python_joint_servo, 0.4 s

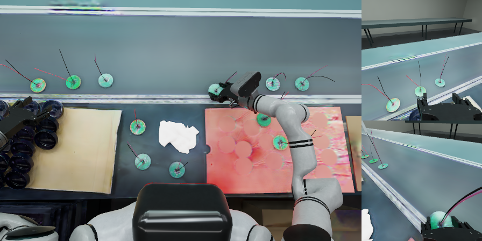R joints 22 101 -91 -77 -115 -61 138, 447 -164 47, 47 51 -72, 70 -72 -6, 55. L joints 4 -98 31 95 102 98 -128, 333 421 193, 76 -31 -57, -37 -93 1, 64. Camera 149 0 863, 21 -3 -98, 1 -100 3
right.servo_j([0.380, 1.761, -1.591, -1.346, -2.003, -1.064, 2.413])
right.gripper.move(0.055)
left.servo_j([0.069, -1.711, 0.541, 1.665, 1.783, 1.708, -2.235])
left.gripper.move(0.064)

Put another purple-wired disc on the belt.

right.servo_j([0.512, 1.756, -1.676, -1.277, -2.050, -0.976, 2.486])
right.gripper.move(0.032)
